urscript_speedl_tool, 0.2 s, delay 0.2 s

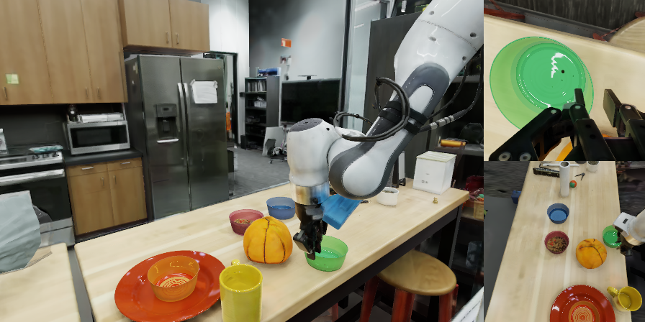R 178 405 645, 14 98 15, -67 21 -72, 26. Camera 463, 0 24 97, 100 2 0

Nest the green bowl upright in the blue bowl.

speedl(in_tool([0.000, 0.000, 0.000, 0.00, 0.00, 0.00]), a=5)
rq_move(177)
